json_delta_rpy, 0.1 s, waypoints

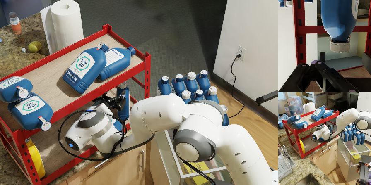R 656 -349 231, -9 -99 -10, 100 -9 0, 67. Camera 198 617 1315, 24 -65 -72, -94 -35 0

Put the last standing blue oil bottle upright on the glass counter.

{"arm": {"position": {"x": -3.4, "y": -54.5, "z": -6.0}, "rotation": {"roll": 0.3, "pitch": 0.0, "yaw": 0.0}, "grip": 0.75}}
